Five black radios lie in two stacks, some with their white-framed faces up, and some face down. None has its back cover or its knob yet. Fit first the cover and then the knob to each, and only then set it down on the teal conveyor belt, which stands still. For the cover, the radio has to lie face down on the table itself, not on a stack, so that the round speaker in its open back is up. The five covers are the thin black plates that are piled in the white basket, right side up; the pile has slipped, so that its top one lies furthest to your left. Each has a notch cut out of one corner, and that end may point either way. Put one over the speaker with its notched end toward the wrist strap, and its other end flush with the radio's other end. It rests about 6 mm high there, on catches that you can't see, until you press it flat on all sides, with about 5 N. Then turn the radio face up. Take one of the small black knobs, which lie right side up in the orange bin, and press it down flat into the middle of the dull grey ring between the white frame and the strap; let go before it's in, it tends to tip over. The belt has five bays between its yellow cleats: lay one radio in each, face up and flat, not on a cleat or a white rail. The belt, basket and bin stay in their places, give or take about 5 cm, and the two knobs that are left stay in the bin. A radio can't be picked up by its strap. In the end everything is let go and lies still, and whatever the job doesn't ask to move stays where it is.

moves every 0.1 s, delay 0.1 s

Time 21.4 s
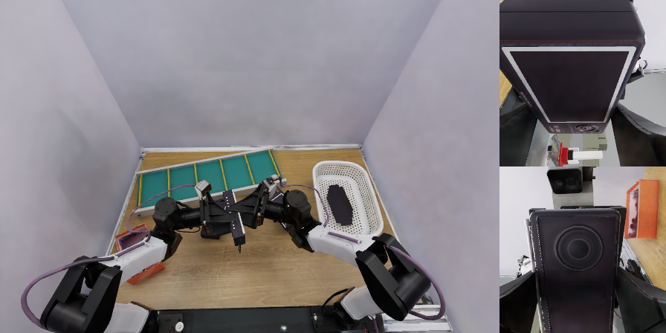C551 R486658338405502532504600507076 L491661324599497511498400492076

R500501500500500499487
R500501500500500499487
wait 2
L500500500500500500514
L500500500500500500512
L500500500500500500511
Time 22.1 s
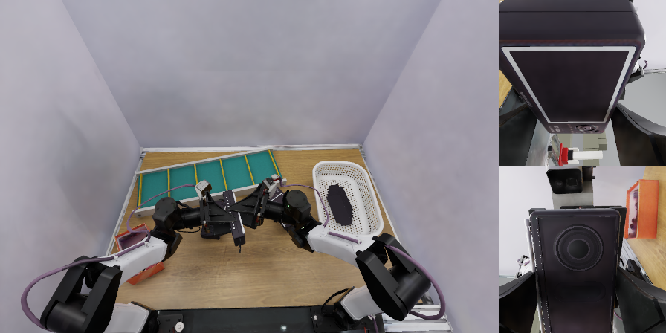C551 R486659338405503532505600506076 L491661324599497511498400492081

R500496500
R500495500
R500496499
R500496500
R500496500 L484501496
R500496500 L467501491
R500496500 L443505491503497504500
R500494500 L428507489506496508500
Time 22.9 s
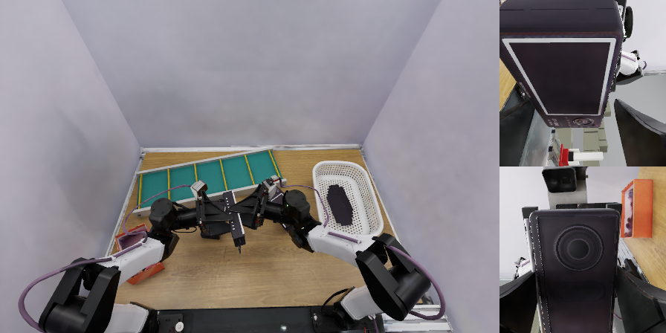C551 R486660338406505533507600506076 L485662325599497514498400492087

R499504495507499494490 L428519502513491520500
R497513490512499485490 L434539513515488530500
R495528481520497472490 L444553522514490540500
R494534475527495463490 L442561528516490549500
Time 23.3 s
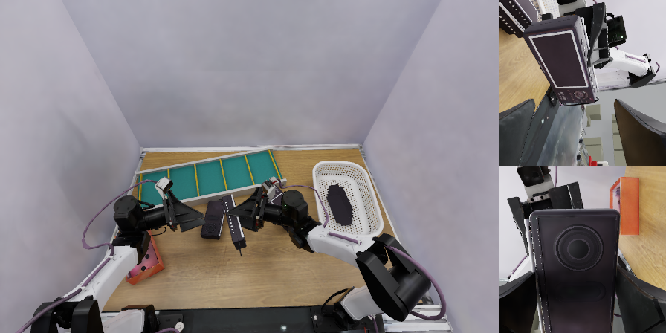C551 R485665337406513532517598509076 L465661329596505529513404474087

R497535474532491458490 L438564529517495559500
R502540476534488455490 L436568528517500568500
R509545478533484454490 L441570520514510574500
R514547479532481453490 L444571512509519577500
